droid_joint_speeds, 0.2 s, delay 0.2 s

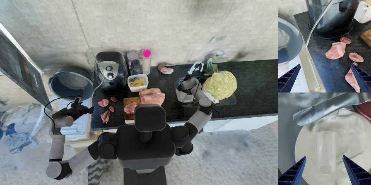R joints -71 -67 72 -61 -84 58 -47, 520 -436 -27, 34 -14 -93, -46 -89 -4, 76. L joints 45 67 58 -123 109 51 117, 343 410 182, 75 -32 -58, -39 -92 0, 103. Camera -192 38 1222, 51 -3 -86, -6 -100 -1

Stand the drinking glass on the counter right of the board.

[0.02, 0.34, -0.05, 0.60, -0.09, -0.08, -0.35, 0.30, 0.00, 0.00, 0.00, 0.00, 0.00, 0.00, 0.00, 0.00]
